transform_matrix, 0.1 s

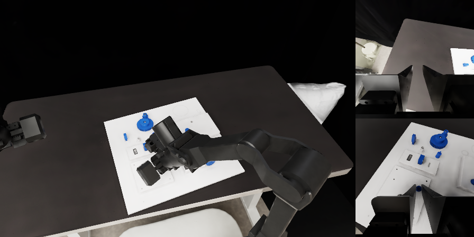R 334 -51 41, 53 31 -79, 51 -86 0, 9. L 370 318 201, 58 12 -81, 21 -98 1, 22. Camera -122 -4 708, 67 -16 -72, -23 -97 0
right matrix: 0.682 0.508 0.526 0.334 0.406 -0.861 0.306 -0.051 0.608 0.005 -0.794 0.041; gripper: 0.009
left matrix: 0.789 0.215 0.576 0.370 0.178 -0.977 0.121 0.318 0.589 0.007 -0.808 0.201; gripper: 0.022

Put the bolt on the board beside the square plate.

right matrix: 0.686 0.508 0.521 0.334 0.406 -0.861 0.305 -0.052 0.603 0.003 -0.798 0.039; gripper: 0.002
left matrix: 0.789 0.216 0.576 0.370 0.178 -0.976 0.122 0.318 0.589 0.006 -0.808 0.201
